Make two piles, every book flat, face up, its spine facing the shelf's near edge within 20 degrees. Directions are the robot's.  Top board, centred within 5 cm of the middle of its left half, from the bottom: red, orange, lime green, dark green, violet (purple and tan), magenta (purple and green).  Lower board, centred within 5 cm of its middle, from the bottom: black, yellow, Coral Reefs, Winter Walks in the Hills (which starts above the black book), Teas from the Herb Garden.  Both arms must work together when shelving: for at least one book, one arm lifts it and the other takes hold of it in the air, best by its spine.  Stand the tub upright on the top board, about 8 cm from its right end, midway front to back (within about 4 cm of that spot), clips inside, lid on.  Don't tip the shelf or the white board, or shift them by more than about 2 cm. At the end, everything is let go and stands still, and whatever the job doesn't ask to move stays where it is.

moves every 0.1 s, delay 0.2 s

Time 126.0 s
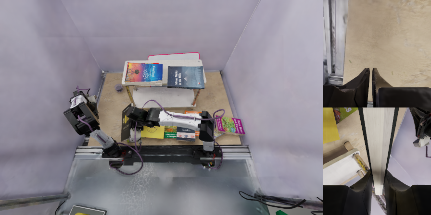C560 R456685336440578518420441487016 L383723357500599517597496525007

R517423505513500525490 L542482490500503488506
R525427503512500525490 L548480487500503486505
R518432505512500524490 L540484489499502488500
R516430506511500526490 L541483489500502487507
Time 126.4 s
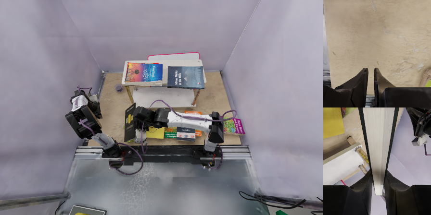C560 R465679333437575518423438486016 L393717355508598519597488521012

R517432507510499528490 L542483488499501486507
R524435506509499529490 L548480486499502485506
R517437508509499527490 L540483488499502487500
R515433510509500530490 L541481488500502487507
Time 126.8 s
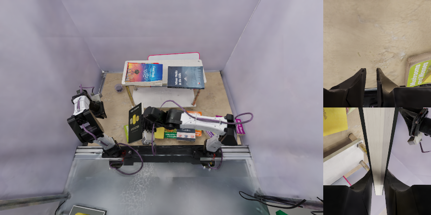C560 R475674330431571515428432486016 L403712354518596521596478519018

R513433511509499532490 L542482486499502486507
R519439509508498533490 L548479485499503484505
R514441510509499530490 L540482487499502487500
R510436509509498533490 L541481486499502486508
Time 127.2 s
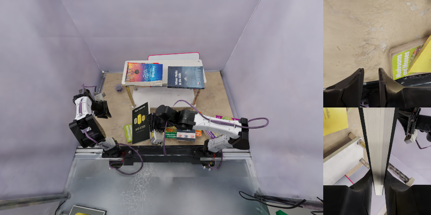C560 R483670329424564513435425487016 L411707352526594523594470516025

R506434509510497534490 L542481485498502485508
R510436509509497536490 L547478484498503483506
R507438510510498532490 L538481487498502486500
R506435508511497533490 L539479486498502485507
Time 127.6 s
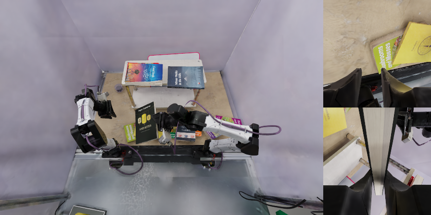C560 R491667329417555509444418490016 L422701349536590525591461512032

R506434507512496534490 L540478485498502485507
R510436506512496535490 L545474484499503483506
R508438506513497532490 L537478487499502485500
R508436503514496533490 L537476485499502484508
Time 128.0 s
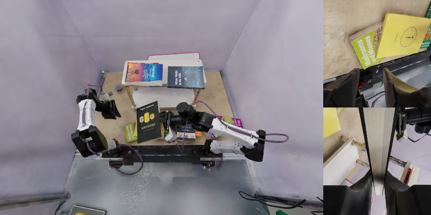C560 R496665330410543505457410494016 L433694346547585525586450507039

R508436502514495534490 L537475485498503484507
R513439503514495534490 L542471484498504482506
R511440503515496531490 L535475486498503485500
R512437500516495531490 L534471486499503484508
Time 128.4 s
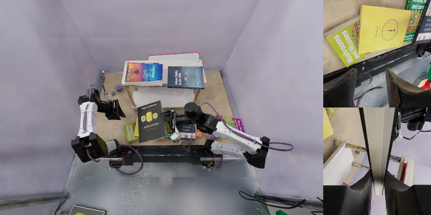C560 R500663330405530501470405497016 L443688342557578524580440503046

R514438497516494532490 L534468486499503483508
R519441496516493533490 L538463485499505482506
R517444497517495529490 L531468488499504485500
R520441493518494529490 L530463489500504484508
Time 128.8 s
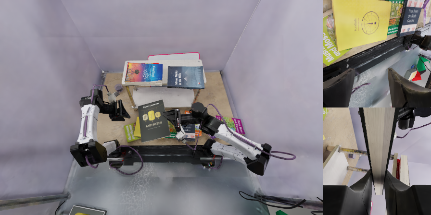C560 R504660329402518497482402499016 L451683338566572522574432501054

R523440490519494529490 L529460489500504483508
R530443488518494530490 L532454486501506481506
R526447489519496526490 L527460488501505484500
R518451489519498521490 L525458488500505483500
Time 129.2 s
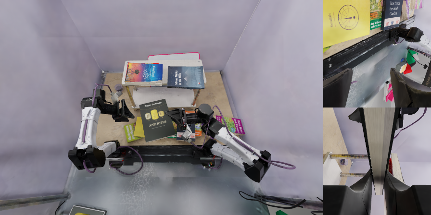C560 R508657329400502491498400502016 L458675334575563520565424498061

R511455491520500517490 L525455488499506482500
R509461495518503515490 L527450487500508480500
R508467500517505513490 L521458489500507484500
R508470502516507512490 L519456489501507484500
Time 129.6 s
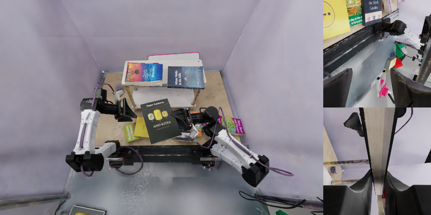C560 R512652326402492483508400500016 L465666330583553517554416494061

R507472503515507511490 L518453491501507483500
R507475504513507510490 L519450490502509482500
R505479505511506509490 L516457492502508484500
R504484506509505507490 L513460493502507486500
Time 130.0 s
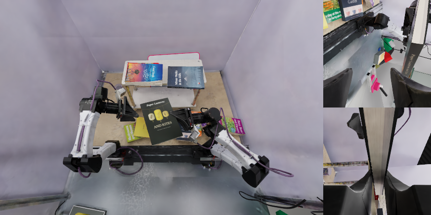C560 R513648325402489482513401495016 L470656327590542511543410493061

R502489504506504505490 L510463494502507487500
R502491501505502503490 L509465495503507488500
R501495500502501502490 L507468495503507489500
L506472496502506490500
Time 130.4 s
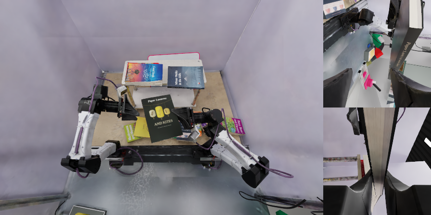C560 R514644326402484486518403486016 L473648324594532507533406491061

L506475497502505492500
L505477498502505492500
R499502499 L505478498503505493500
R499502500 L505477497503505493500
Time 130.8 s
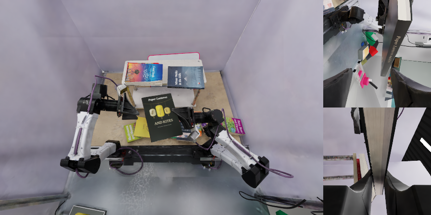C560 R514643326403482486520403484016 L475643323596526504527404490061

R499502500 L505478497503505493500
R499502501 L504481498503505494500
L503484499503504495500
L502486499503503496500
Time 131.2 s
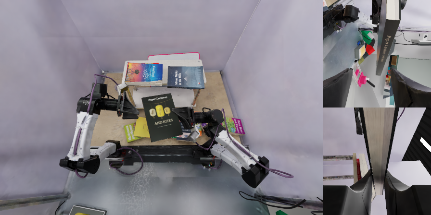C560 R514643326403482487520403484016 L476640323597523502523403490061

L502488500503503497500
L502488500503503497500
L502488500504503497500
L501490500503503497500
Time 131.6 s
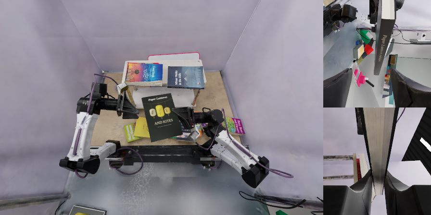C560 R514643326403482487520403484016 L476639322598522502522403489061

L501495500502502498500
hold
hold
hold
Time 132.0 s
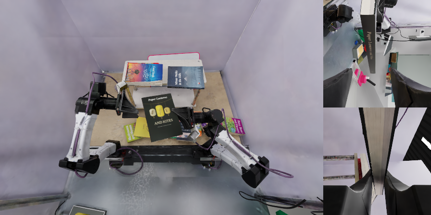C560 R514643326402483487519403485016 L476636322598519501519403485061

hold
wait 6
L509504497500497500500
L518507495500494499500
L517507497499493499500
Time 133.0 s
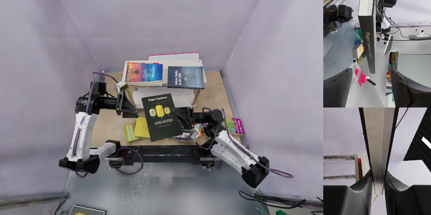C560 R514643326402483487519403485016 L476636322598518500518403485061

L517499500502489499500
L517495510502486498500
L519504514498486499500
L515505514497488500500
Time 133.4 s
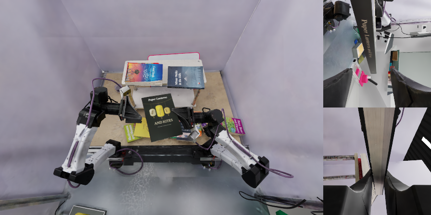C560 R514643326402483487519403485016 L481638315599517500517403481061

L511501515499487499500
L510500515500487499500
L510503512500489499500
L510503510500489499500
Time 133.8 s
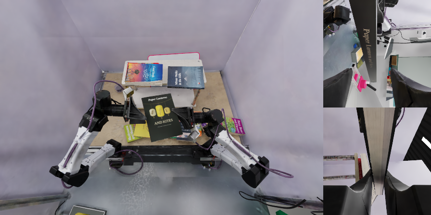C560 R514643326402483487519403485016 L485639316598517505517403484061

L510502511500489499500
L510502510500489499500
L507501511500490499500
L504501512500490499500
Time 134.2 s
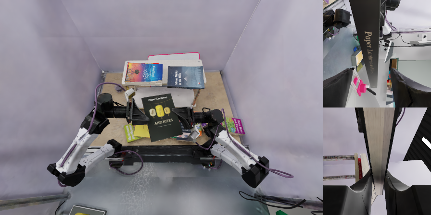C560 R514643326402483487519403485016 L488640315598517507518403485061

L502500513500491499500
L501500512500492499482
L501500510500494499482
L501500509500494500486
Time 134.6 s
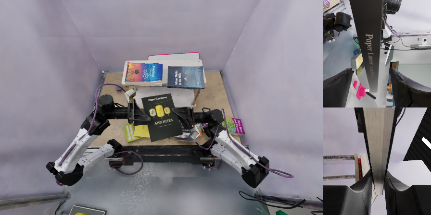C560 R514643326402483487519403485016 L489641315598517510518403485059

L500500507500495500500
L500500505500497500500
L500499502
hold
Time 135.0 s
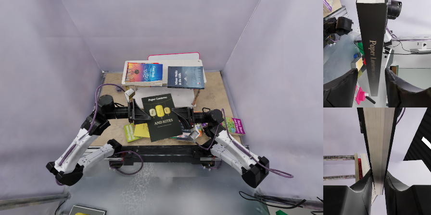C560 R514643326402483487519403485016 L489641317597517515519403486044

L500501501500500500478
L500501500500500500478
L500501500500500500484
hold
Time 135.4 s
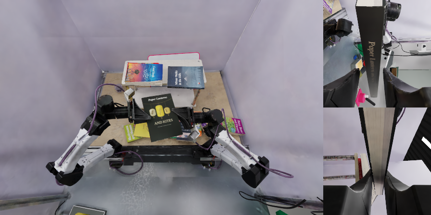C560 R514643326402483487519403486016 L489640318597516516518403486023

hold
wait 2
L500502500499500500477
L500502500499500500477
R501498499 L500503499499501501485
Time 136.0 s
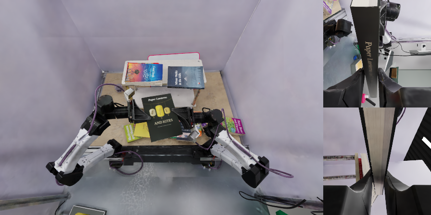C560 R514644327402483487519403486016 L490640318598515516518403485016

R501497499 L500502500499501501485
R501498499 L500502500499501501485
R501498499
R501498499 L500502499
L500502498
L500502498
L500502498
L500502499
L500502499
L500501498
L500501498
L500501498
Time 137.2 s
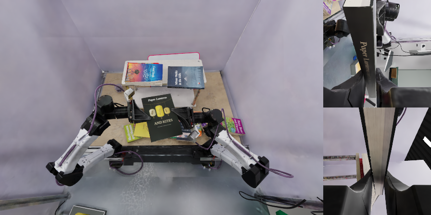C560 R514644326402483487519403486016 L489640318598515516517403485016

hold
R500499500501500500514
R500499500501500500506
R500499500501500500505
R499501500500500499495
hold
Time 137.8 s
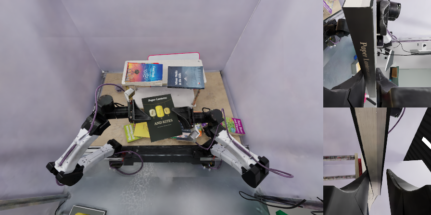C560 R514643326402483487519403485024 L490641318598516515518403485016

hold
hold
R500501501500500499519
R500501501500500499519
R500501501500500500514
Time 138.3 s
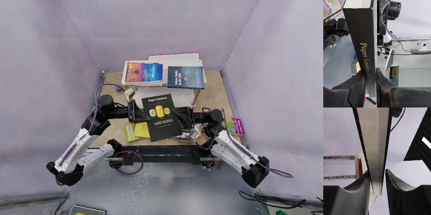C560 R514643326402483487519403486024 L490641318598516515518403485016

L500494501502499498490
L500494501503499498490
L500494501503499498490
L500494501503499498490
R512502501 L500494501502499498490
R524505502 L500494501502499498490
R535508504 L500495501502499498490
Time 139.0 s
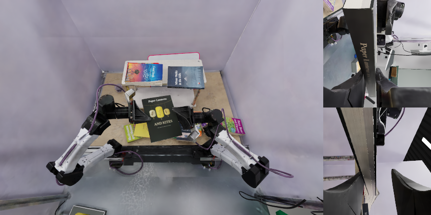C560 R514643326402483486519403485041 L489642317597518514520403488016

R539513501499498498500 L500497501
R526512494498495497500 L498512507500493501490
R510520490493492494500 L497522514501487501490
R502526491489492493500 L497527517501485501490
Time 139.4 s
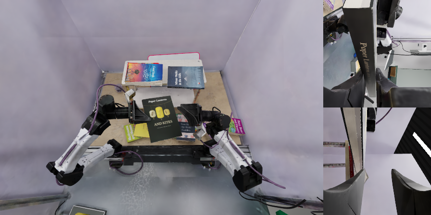C560 R525639330403478492523406475041 L489643317597519514521403490016

R500523489490494494500 L498529523501481500490
R499522494490496494500 L501525530502480499490
R499523499489497495500 L503518530503481498490
R498525504488498494500 L507513537505480496490
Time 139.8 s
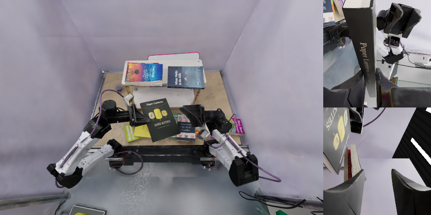C560 R527639326403480486523406473041 L487656321592527528528404500016

R498523506488498495500 L510507543506478495490
R498514506492499497500 L511500541508480493490
R499508504494499498500 L513497546508478492490
R499503503 L515494550508477491490
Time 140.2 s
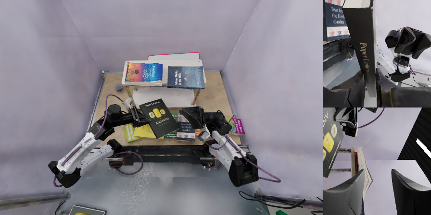C560 R526644326403483486520404481041 L488666327586533540532406508016

L514489546509479490490
L515488548509477490490
L515487550510475489490
L513482543511478488490
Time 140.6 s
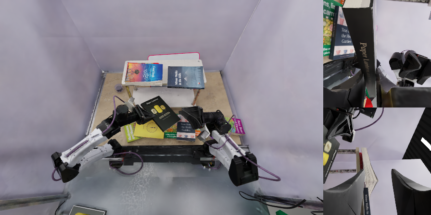C560 R526645327402484486518403484041 L492674338576537553534407517016

L513482546511477487490
L512482549511475487490
L510479543511478487490
L511482544511476487490
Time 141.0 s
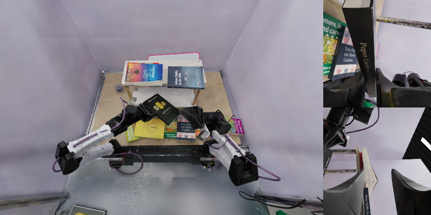C560 R526645327402484486518403484041 L496680347565539566532408523016

L510482545511474486490
L509478539512477486490
L509482542511475486490
L508479544512473485490
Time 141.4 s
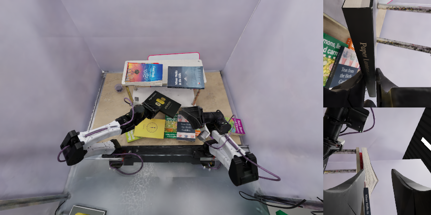C560 R526645327402484486518403484041 L499686357551539577529408527016

L507472539513477484490
L508474542513475484490
L510469544514473482490
L510461540515476482490
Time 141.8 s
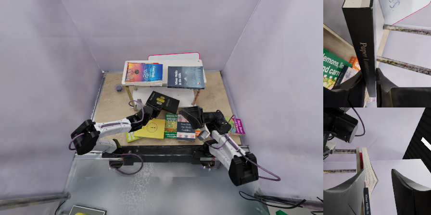C560 R526645327402484486518403484041 L502695365535540585526409532016

L510468541515475482490
L506475540515473483490
L505473536514476484490
L502486530513481485490
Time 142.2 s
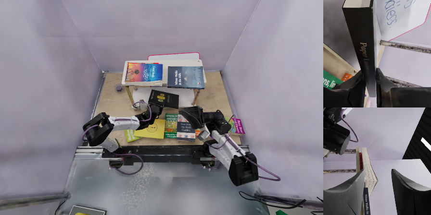C560 R526645327402484486518403484041 L505698374521535591517407532016

L498492523512486486490
L497493521512489487490
L496498519511491489490
L494498517510492490490
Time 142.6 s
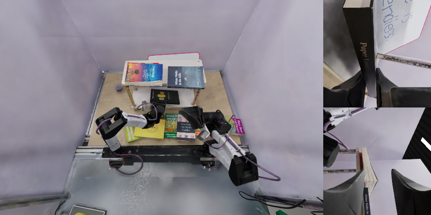C560 R526645327402484486518403484041 L507704381511531595510405530016

L492500515508493493490
L490500513507493495490
L488501512506494497490
L487502511505494498490
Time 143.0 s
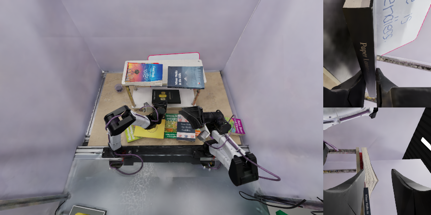C560 R526645327402484486518403484041 L510708384511526596502403526016

L486504511504494499490
L486505510504494500490
L486507509503495500490
L486509509502495500490
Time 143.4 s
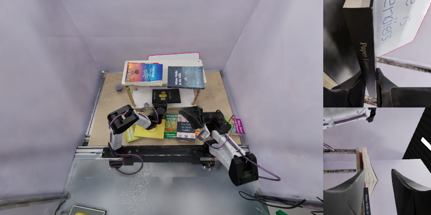C560 R526645327402484486518403484041 L510709385511524597500403524016

L486509508502495501490
L486509507501495501490
L486508506501495501490
L486507506500496501490
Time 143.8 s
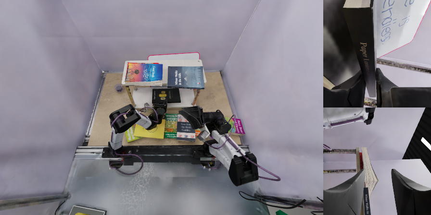C560 R526645327402484486518403484041 L510710386510521597499402521016

L486507506500496501490
L486507506500496501490
L487507505500496501490
L490507502499497502490
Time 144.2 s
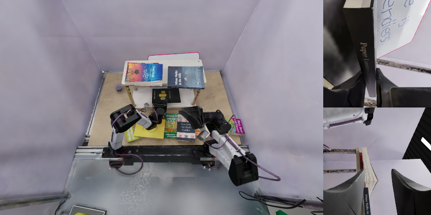C560 R526645327402484486518403484041 L509710386510521597499402521016

L493507500499497502490
L494506499499498502490
L495506500499498502490
L495506500499498502490
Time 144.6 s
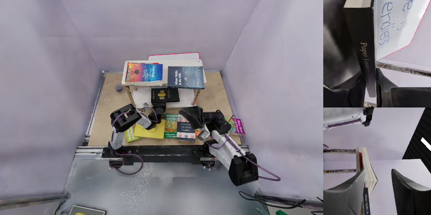C560 R526645327402484486518403484041 L508710387509520598498402520016

L496505500499498502490
L496505500
L497504500
L497504500
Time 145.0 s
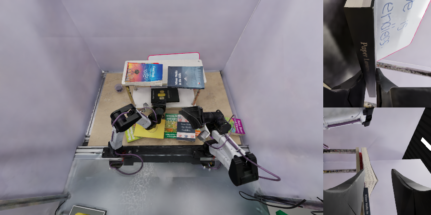C560 R526645327402484486518403484041 L508711387509520598498402520016

L498504500
L499504500
L499503499
L499503499
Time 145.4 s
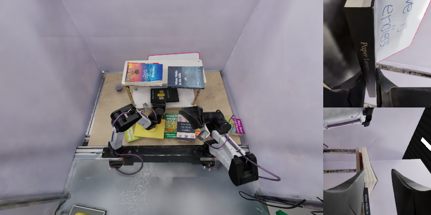C560 R526645327402484486518403484041 L507711388507520598498402520016

L500503499
L500503499
L500503499
L500502499
L500502499
L500502499
L500502499
L500502500
hold
L500503501495502505506
L501503502492503510500
L502504503488505515514
L504501504486507518506
L506501505485510520515
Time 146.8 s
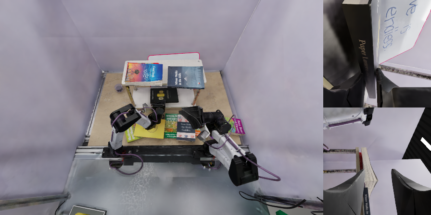C560 R526645327402484486519403484041 L506713387505524597501403524018

L512493505487512518509
L513495493490512514508
L513498482493511510500
R496510510495503502500 L513498474496510507500
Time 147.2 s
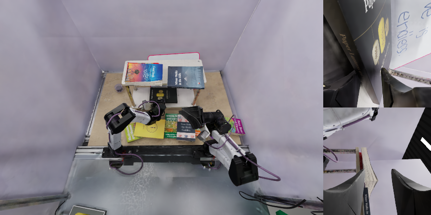C560 R526645327402484486519403484041 L504714389501538593515408537033

R491520521489507503500 L514496470497510505500
R490524524487508503500 L515497471498509504500
R485535529483511501507 L516489464503509503500
R483540532481514499507 L516481457507509502500
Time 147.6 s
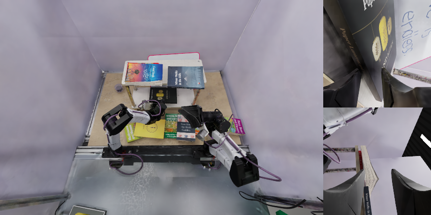C560 R525646329403481488521403487041 L503714386499541591520411540033

R484538528483513498505 L516480460508510502500
R486538525485514495500 L505471471506508501500
R487536522487515494500 L494460486504506499500
R486535517487514493500 L484447494504504496500
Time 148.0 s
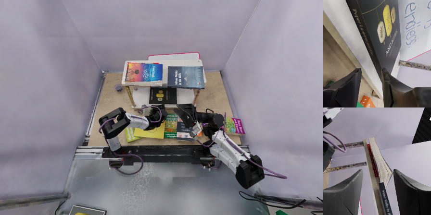C560 R520652336403478500522403501048 L502715375500539592527411538033

R486532513488514493506 L480441496504504494500
R487529513489514492506 L476448498503503496500
R488524511490515492505 L475458498501504498500
R493514508494511495500 L488471497500506499500
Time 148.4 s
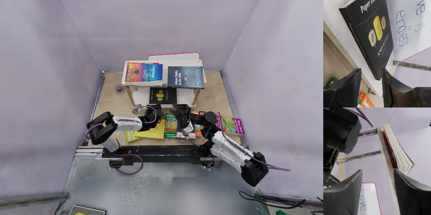C560 R514662340402486517517402515053 L492702372497537593524410537033

R493509507495511495500 L488472496500508499500
R493507506495511495500 L488470495500508499500
R490507504494512495500 L482466494500508499500
R488507500494512495506 L479459494501508497500
